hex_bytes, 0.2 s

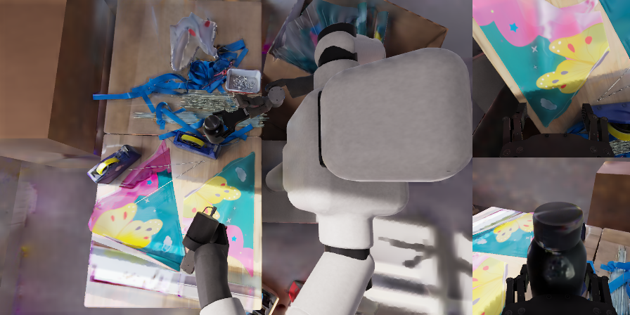R -80 878 264, -90 16 -40, -40 0 92, 67. L -81 837 -81, 0 100 0, -90 0 44, 72. Camera 1126, 0 99 17, 100 0 0

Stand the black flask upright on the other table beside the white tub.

7F293975669A81482CA2C800800800800800800000
